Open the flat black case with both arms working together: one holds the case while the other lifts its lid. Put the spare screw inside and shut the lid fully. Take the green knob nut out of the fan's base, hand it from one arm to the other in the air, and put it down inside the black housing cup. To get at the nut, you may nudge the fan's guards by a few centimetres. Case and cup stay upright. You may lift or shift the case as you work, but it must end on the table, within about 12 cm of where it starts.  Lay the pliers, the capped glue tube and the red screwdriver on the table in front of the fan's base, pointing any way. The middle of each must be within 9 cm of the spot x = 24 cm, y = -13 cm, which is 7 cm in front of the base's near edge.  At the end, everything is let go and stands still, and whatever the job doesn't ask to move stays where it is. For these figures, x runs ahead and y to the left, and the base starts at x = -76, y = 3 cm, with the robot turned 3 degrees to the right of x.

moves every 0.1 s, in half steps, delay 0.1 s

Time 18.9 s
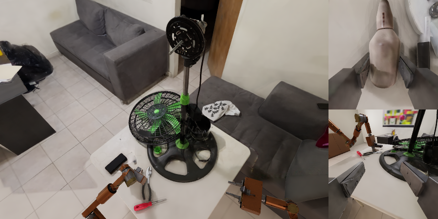C551 R579752319410521539539499592050e659775217 L451796347509598515587500450030e394775292 E500560

L500500500500500500490
L500500500500500500494
L500500500500500500494
L512454495500500500494
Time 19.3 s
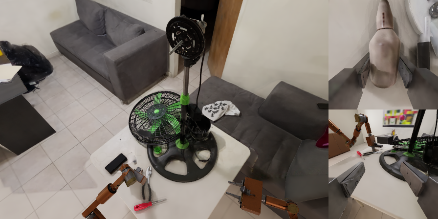C551 R579752319410521539539499592050e659775217 L451796347509598515587500450030e395774294 E500560

L521408490500500500504
L518440496
L506486501
hold
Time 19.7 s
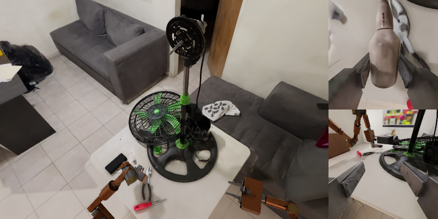C551 R580752318410521539539499592050e659775217 L454784346509598515586500450030e402771298 E500560

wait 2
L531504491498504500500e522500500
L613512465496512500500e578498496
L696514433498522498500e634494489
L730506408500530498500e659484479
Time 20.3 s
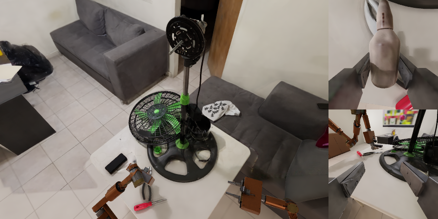C551 R579752319410521538539499592050e658775217 L476787338510599512582499443030e414770296 E500560

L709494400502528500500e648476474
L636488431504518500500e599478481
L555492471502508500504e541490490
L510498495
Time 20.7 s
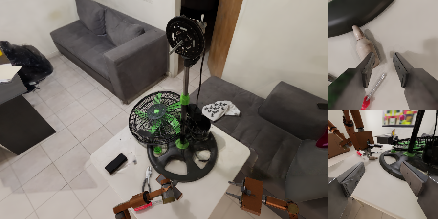C551 R580752318410521539540499592050e659775216 L507785323512598513572500431022e436767293 E500560

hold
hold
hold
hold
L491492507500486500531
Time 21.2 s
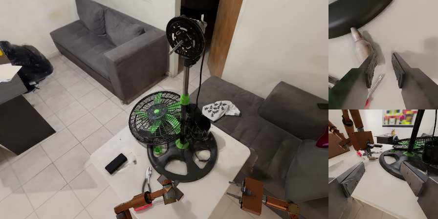C551 R580752318410521539540499592050e659775216 L507785323512598513573500431021e437767293 E500560

L481484514500472500531
L478482516500470500513
L477484514500470500500e490490523
L479482514500468500500e487486527
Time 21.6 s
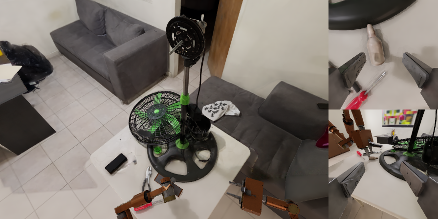C551 R580752318410521539540499592050e659775216 L503782326509599515587500450052e438767294 E500560

L476482519500468500500
L487490509500484500500
hold
hold
